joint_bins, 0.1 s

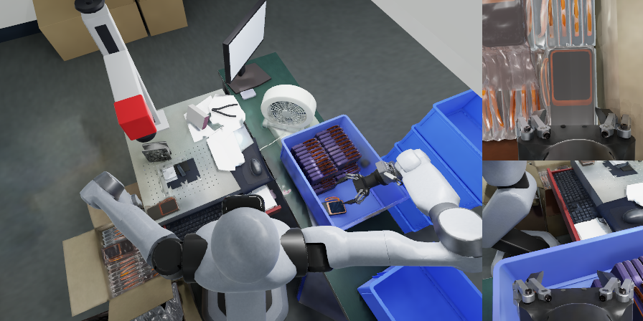R joints -51 -30 -12 96 62 34 -82, 245 -409 190, -6 66 -75, 100 9 0, 85. L joints 155 40 -36 -71 119 7 -17, 304 539 -239, 0 1 -100, 94 33 0, 77. Camera -107 8 1214, 46 -2 -89, -6 -100 -1

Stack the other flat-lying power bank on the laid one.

128 128 128 128 128 128 128 244 129 128 128 128 128 128 128 210
